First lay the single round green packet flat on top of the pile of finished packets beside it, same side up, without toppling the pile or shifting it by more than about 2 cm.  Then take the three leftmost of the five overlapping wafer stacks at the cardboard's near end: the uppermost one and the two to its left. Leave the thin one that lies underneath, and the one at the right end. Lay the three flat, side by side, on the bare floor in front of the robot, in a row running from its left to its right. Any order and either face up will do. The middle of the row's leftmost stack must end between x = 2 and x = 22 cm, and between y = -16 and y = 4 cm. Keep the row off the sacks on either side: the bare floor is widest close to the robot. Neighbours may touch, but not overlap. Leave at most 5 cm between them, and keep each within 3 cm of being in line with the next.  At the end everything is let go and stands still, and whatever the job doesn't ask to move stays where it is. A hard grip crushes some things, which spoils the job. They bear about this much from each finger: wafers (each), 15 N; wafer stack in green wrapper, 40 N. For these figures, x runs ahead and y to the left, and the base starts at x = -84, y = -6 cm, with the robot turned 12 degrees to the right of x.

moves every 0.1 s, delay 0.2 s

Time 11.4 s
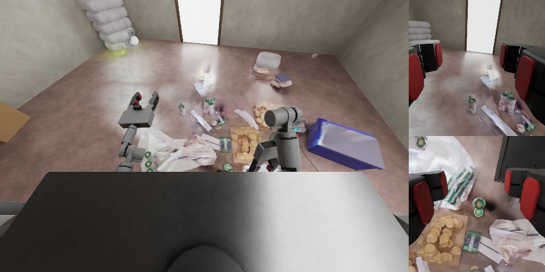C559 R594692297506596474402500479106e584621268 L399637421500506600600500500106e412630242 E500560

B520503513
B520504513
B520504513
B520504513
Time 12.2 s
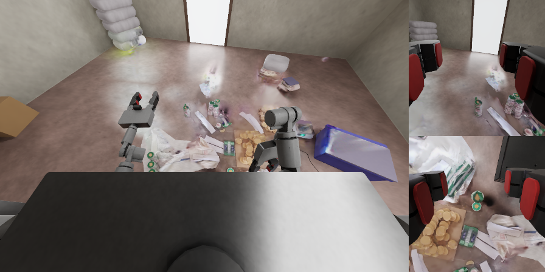C559 R596691298506596474403500477106e587620268 L400636418499506600600500501106e415628240 E500560

B520503513
B520503513
B520504513
B520504513
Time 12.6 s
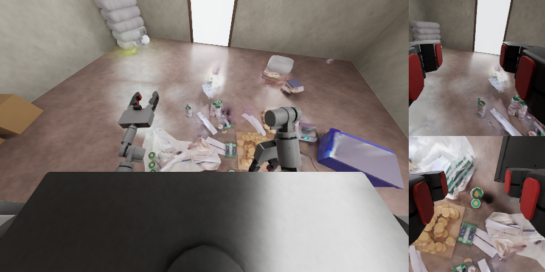C559 R594692295506596474402500479106e585622266 L399638418500506600600500500106e412630239 E500560

B520504513
B520503513
B520503513
B520503513
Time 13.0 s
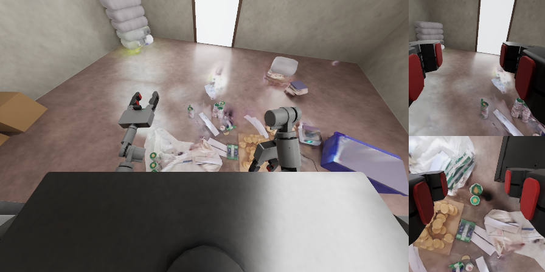C559 R592692297506596474402500478106e583622268 L396638419499506600600500501106e410630240 E500560

B520503513
B520503513
B515503510
B510502507
